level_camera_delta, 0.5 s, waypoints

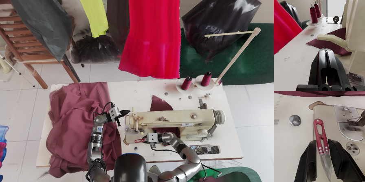R 31 1110 221, -85 53 1, -5 -10 99, 19. L -60 987 357, 92 17 37, 35 9 -93, 0. Camera 1122, -1 90 44, 100 1 0

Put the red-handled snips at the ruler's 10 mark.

R499500500499500500493 L500500500
